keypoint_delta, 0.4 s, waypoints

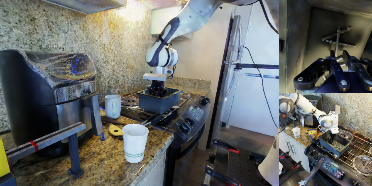R 121 267 841, 1 100 -2, -89 1 45, 20. Camera 319, 1 25 97, 100 -3 0

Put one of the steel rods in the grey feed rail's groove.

R500519496498502504499500505
